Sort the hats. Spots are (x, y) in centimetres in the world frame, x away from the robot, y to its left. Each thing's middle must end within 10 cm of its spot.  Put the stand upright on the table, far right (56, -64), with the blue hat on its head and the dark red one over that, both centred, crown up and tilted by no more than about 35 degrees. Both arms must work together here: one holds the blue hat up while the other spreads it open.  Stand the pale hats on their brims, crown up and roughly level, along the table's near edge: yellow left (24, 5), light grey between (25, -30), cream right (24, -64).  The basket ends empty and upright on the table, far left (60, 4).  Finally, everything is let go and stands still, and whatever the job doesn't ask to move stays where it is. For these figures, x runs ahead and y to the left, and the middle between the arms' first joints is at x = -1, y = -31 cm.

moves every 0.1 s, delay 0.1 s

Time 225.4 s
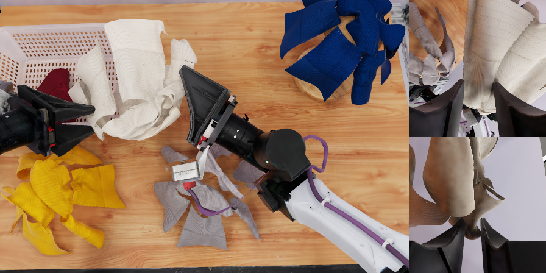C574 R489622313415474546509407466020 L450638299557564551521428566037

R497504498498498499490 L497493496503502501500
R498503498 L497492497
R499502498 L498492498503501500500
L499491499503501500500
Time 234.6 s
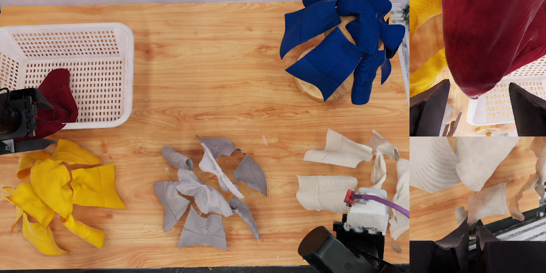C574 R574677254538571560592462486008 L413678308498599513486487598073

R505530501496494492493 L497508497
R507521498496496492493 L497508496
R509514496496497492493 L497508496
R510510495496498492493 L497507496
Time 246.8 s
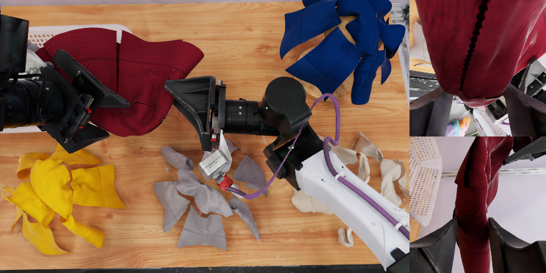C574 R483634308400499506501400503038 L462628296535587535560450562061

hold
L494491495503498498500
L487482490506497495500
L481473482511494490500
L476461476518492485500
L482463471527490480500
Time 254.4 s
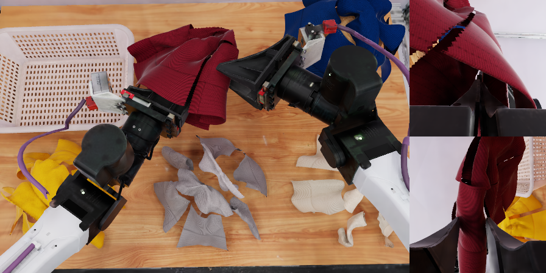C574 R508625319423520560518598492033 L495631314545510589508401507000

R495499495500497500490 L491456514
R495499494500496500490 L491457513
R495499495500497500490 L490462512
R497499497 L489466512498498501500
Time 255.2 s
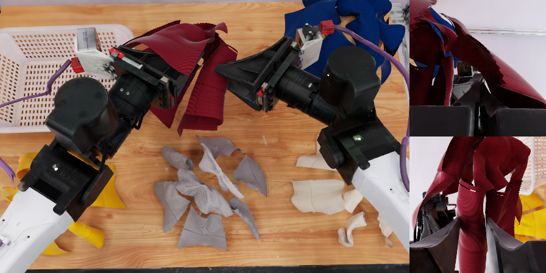C574 R507625318421519559518598491032 L496614318550512586510401508000

L485477510504493496500
L485477510504493496500
L485477510504493496500
L485477510504493496500
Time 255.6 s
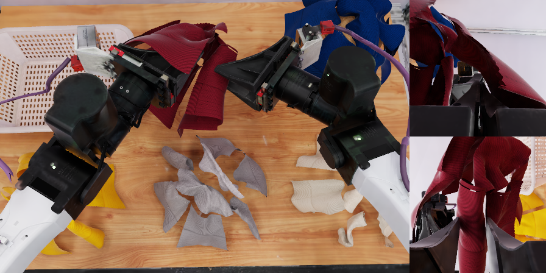C574 R507625318421519559518598491032 L495614318550513586511401509000

L485478510504494495500
L487480509505494495500
R502501502 L489483507504495496500
R503502502 L492485505504496496500
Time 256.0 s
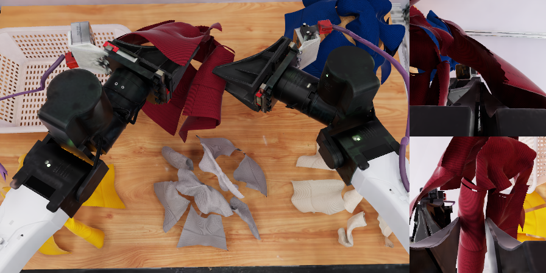C574 R506624317420519557518598492031 L494612319548513587510401509000

R503502502 L493485504504496496500
R503503502 L493486504503496497500
R504503503 L494488503503496497500
R504504503 L495489502503497498500
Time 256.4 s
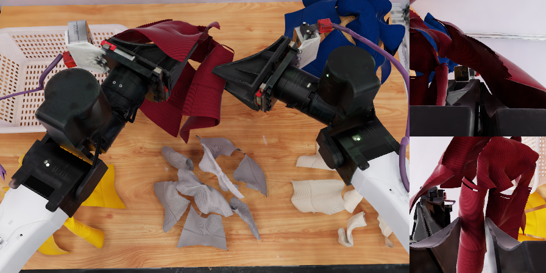C574 R506624317420518557517598494030 L493611320547511588509401508000

R504505503498502499490 L496492502502498498500
R504507503498502499490 L497494501
R505508503497502499490 L498496500
R505509503497502498490 L498496500
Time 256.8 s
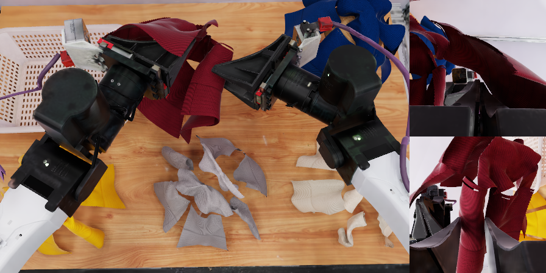C574 R506623317420517557517598495029 L493609321546509588507400507000

R505509503497502498490 L498497500
R505509503497502498490 L499498499
R505509503496502498490 L499498499
R505510503496502499490 L499498499
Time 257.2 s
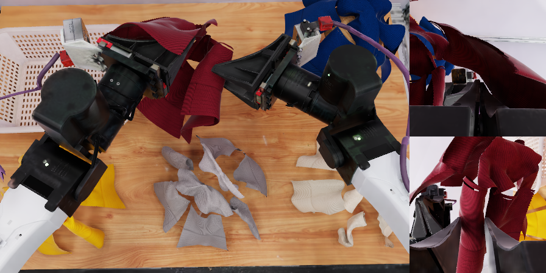C574 R506622317420516557517598496029 L492609321546509589507400506000

R505510503496502499490
R505511503496502499490
R505511502496502499490
R505511503496502499490 L496502487
R505511503496502498490 L493503476
R505511503496502498490 L486507456
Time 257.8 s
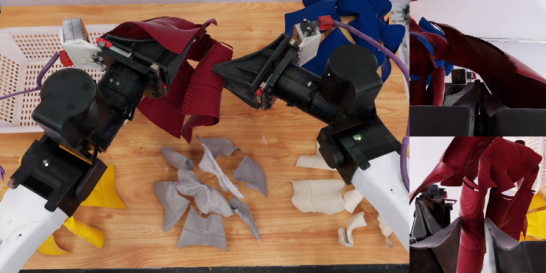C574 R506622317419516557517598496029 L492608321545508589506400506000

R505512504495503498490 L483512439
R507513506495505498490 L477515431498503502500
R508513508495507498490 L478519429496506503500
R512507506501505495490 L472534437489509506500
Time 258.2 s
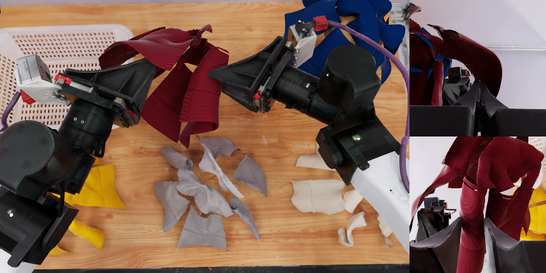C574 R505623315417517553518598496029 L479602307535500594502400500000

R516499503508502492490 L468558447480511511500
R523483498521497487490 L469583462472512515500
R527470492532493483490 L478598468466516517500
R531455485541488479490 L494603472464520516500
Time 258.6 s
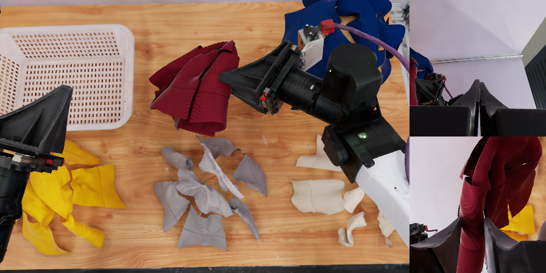C574 R510629317422526556529596496029 L455591291523489597498401489000

R532442480548485477490 L503600475464522514500
R531438478551482475490 L514594478466524512500
R531443476551481474490 L520589482468524510500
R530451476550481472490 L529581485471524508500
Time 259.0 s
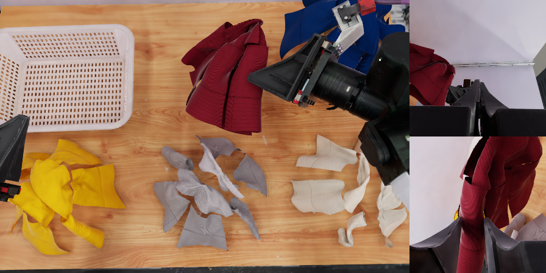C574 R521619313421523557548581534029 L443597285519499598503400499000

R531457477548481471490 L534574487473524506500
R535459480546483471490 L535569489475523505500
R540459483545485472490 L533566492476521504500
R553464495540491474490 L531564492478520504500
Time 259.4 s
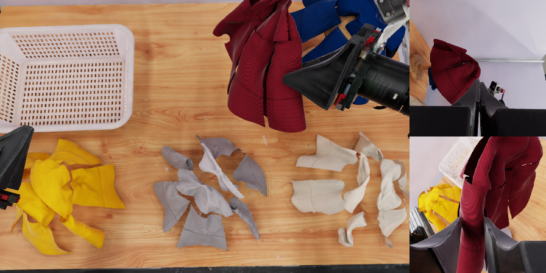C574 R533610310419522555558545568029 L443601283523505597506400504000

R563469504535497477490 L530562493478519504500
R568477518525504483490 L528559493479518503500
R569487529517508489490 L524547493482515502500
R562496536509509494490 L520532491487512500500
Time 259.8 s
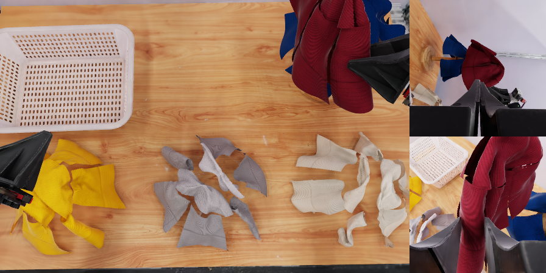C574 R555603312427521564567509574029 L446610284529516594509401514000

R557499537505510497490 L514517489492509499500
R546494531505509499490 L508507491496506499500
R538489526505509499490 L504502494498503499500
R529489520505507500490 L501500497
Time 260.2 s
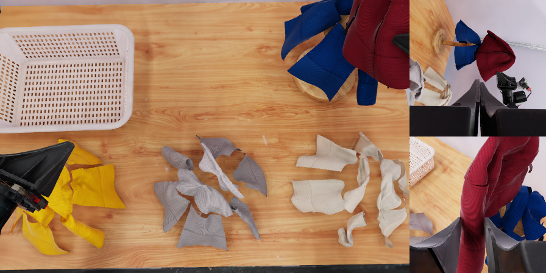C574 R572606323436523573576506565029 L450616282538524589511403522000

R526488519506507499490
R518489515505505499490 L499498500
R511488512505503499490 L499498501
R507487510505502499490 L498498501
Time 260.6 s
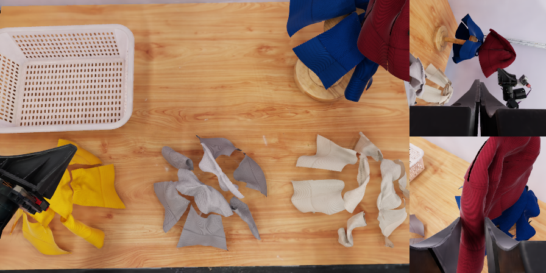C574 R578606326439523576579505561029 L450617281539525589511403523000

R505488508505502500490 L498498501
R505488507505502500490 L499498501
R505488507505502500490 L499498501
R504489507505502500490 L499498501
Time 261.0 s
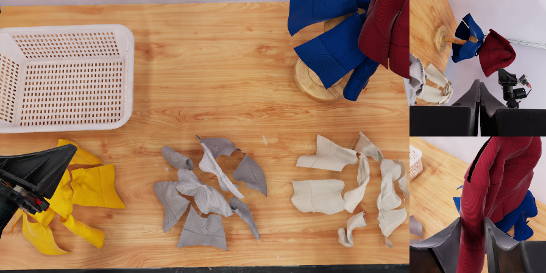C574 R579606327440523577579505561029 L450617281539525589511403523000

R503490505504501500490
R501492504503500499490 L499498501
R500495501
R499498500
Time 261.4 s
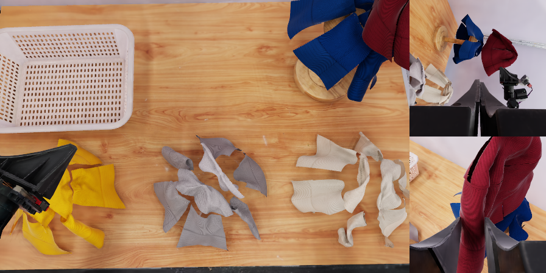C574 R580603329441520578580503560029 L450617281539525589511403523000

R498501499
R498502499
R498502499
R499502499
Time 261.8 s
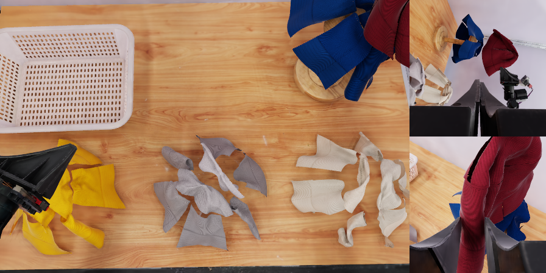C574 R580603329441520578580502560029 L450617281539525589510403523000

R499502499
R499502499
R499502499
R499502499
R499502499
R499502499
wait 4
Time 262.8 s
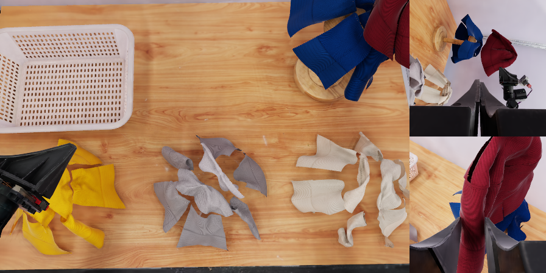C574 R580603329441520578580502560028 L450617282539525589510403523000

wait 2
R499489500
R499478499
R491474494501498501490
R482478487500496501490
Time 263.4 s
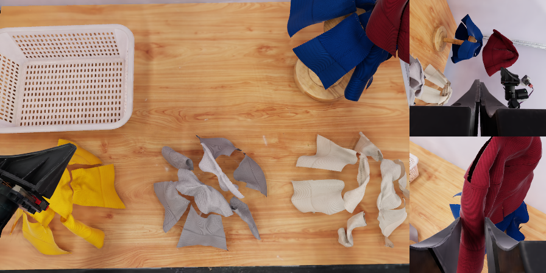C574 R580600330441520578580502560028 L450617282539525589510403523000

R462491474498491501490
R445495464498487501490
R427495453500483501490
R418495444502481501490
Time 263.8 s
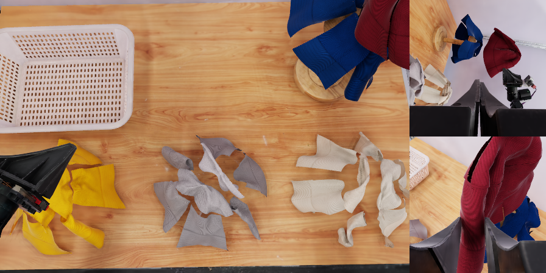C574 R572599325435521573576505565028 L450617282539525589510403523000

R417499447498483505490
R419504454494485509490
R428512473484492516490
R437520489475500522490
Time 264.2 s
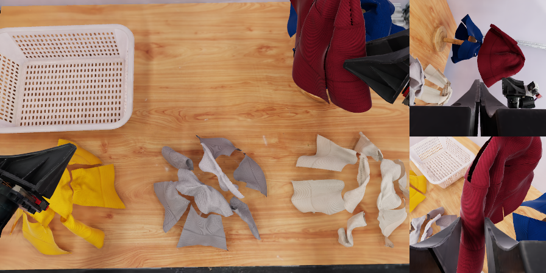C574 R545600307420521557559511580028 L450617282539525589510403523000

R451524506468508526490
R459524515464514529490
R464518520463517530490 L511503502501501500500
R465516524463518531490 L522506504503501499500
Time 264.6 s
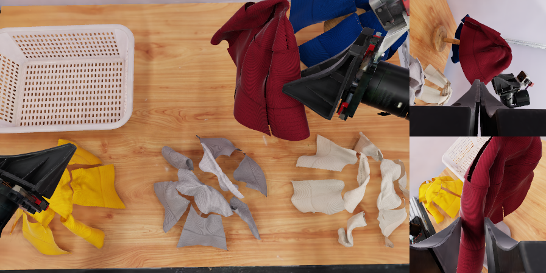C574 R529610305416522550554549569028 L450617282538525589510403523000

R464518526462517532490 L537511508505502498500
R464522526461517532490 L543517512505500498500
R466519524463517531490 L543518517506497497500
R468515522467516529490 L542517522507495497500
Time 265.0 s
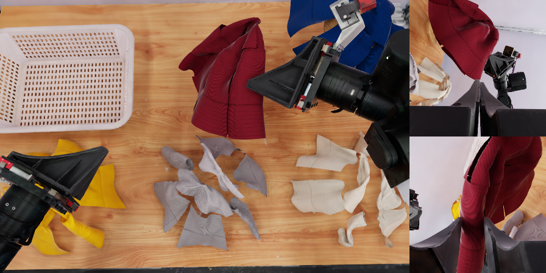C574 R517619311418523552545583534028 L464619281546520587511402517000

R474508520473515526490 L540516524507494496500
R478504518477513523490 L540513523508494496500
R485501515483511518490 L537508520509495495500
R488500512488510514490 L534507516509496495500
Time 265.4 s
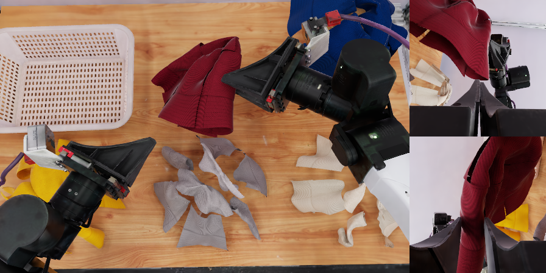C574 R509625315419523554529596502028 L479626287547517587511401513000

R493499509493508510490 L524502512508496495500
R496498506497506507490 L517501510507496496500
R498498505499505504490 L508500506505497497500
R499499504500504503490 L502503504503497499500
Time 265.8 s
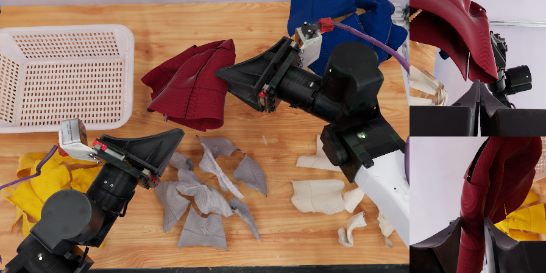C574 R507625317420522555521597492028 L488627291546509588507400506000

R499500504501503502490 L500506501
R499500503501503502490 L500509500
R499500503501502501490 L501512500
R499499502 L501513500
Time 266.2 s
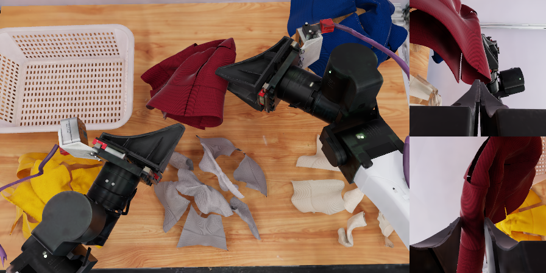C574 R507625317420521557519598491028 L488625292544505590505400503000

R499498501 L501512500498500502500
L501509500
L501504500
hold
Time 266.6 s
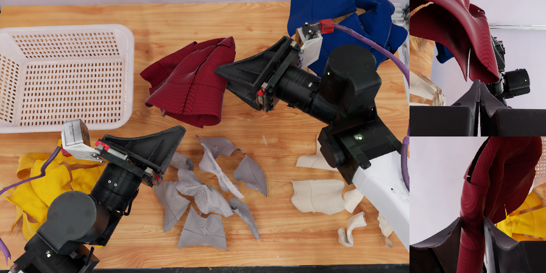C574 R507625318421520558519598492028 L488628292544507590506400505000

hold
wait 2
L502505509501500499500
L505510518502500497500
L508511528502500497500
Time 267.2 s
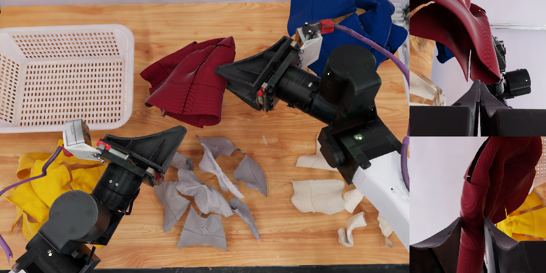C574 R507625318421520558519598492028 L489629293544507589506400505000

L509507534502500497500
L508495536503501496500
R498499497 L510482538504501494500
R496498493500496501490 L511470538506501493500
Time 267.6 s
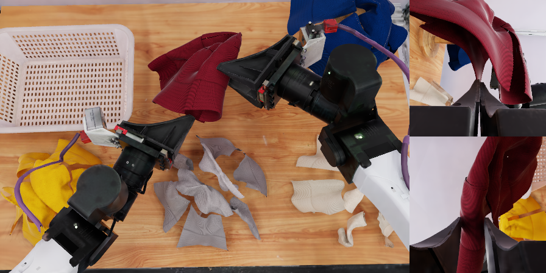C574 R509626320424521561520598491028 L492639302543513589509401510000

R492498490500494502490 L511464538507501493500
R488499485498492502490 L506451532508501492500
R485501482497491502490 L502439526508502492500
R483504480495490501490 L500428519508503492500
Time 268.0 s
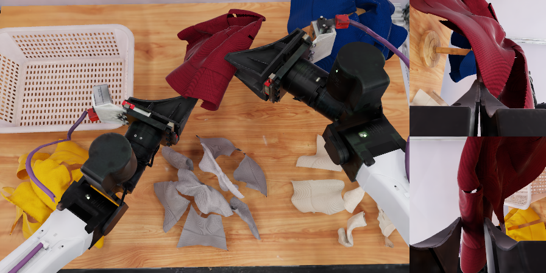C574 R512624323428518567519598495028 L493640313541515590510401512000

R482506478494489501490 L500421514508504492500
R481508476494487501490 L502422510508505492500
R479507474494485501490 L504427507507506493500
R478507472494485501490 L505433505506507494500
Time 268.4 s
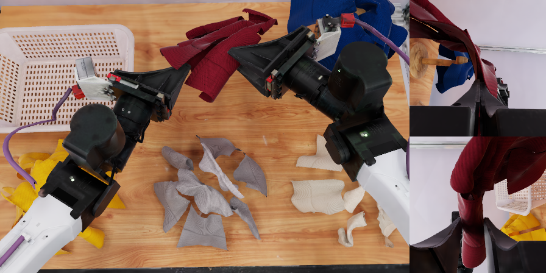C574 R513623325430517570518598495028 L490626320538511592507401509000

R477508472494484500490 L506439503505508495500
R477508472495484500490 L505450503503507496500
R478508473496485499490 L505459503502506497500
R481507476496486499490 L506469500502506497500
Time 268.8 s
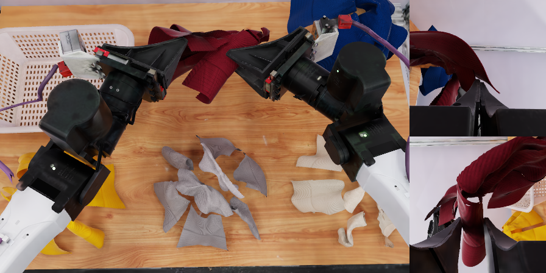C574 R512623324429517568517598493028 L489613323539508592506400506000

R486506479497488499490 L506475498503506497500
R488504482498489499490 L507478496503506496500
R489503483499490499490 L507477496504506496500
R489501484500490499490 L507476497505505495500
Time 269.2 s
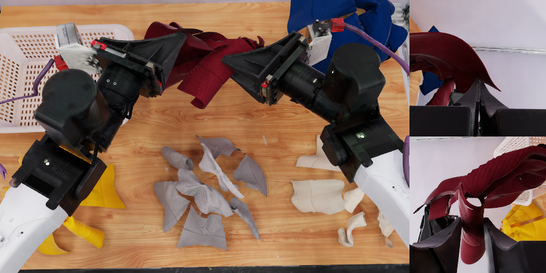C574 R510625322427520565517598490028 L489612323539511591507401509000

R489501485501491500490 L506475497505505495500
R489500485501491500490 L506474497505505495500
R490500485501491500490 L506474497505505495500
R490500485501491499490 L506475496505505495500
